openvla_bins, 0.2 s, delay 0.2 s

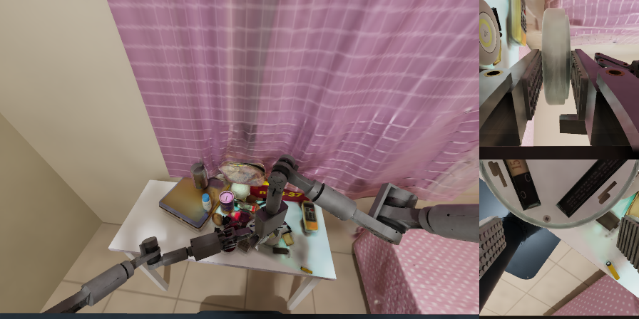R 96 293 699, 1 74 67, 84 -37 40, 79. L 24 275 723, 95 -22 23, 0 -73 -68, 21. Base. Camera 825, 0 -73 -68

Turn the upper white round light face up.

126 118 131 129 121 120 255 128 129 128 68 143 113 0 128 128 128
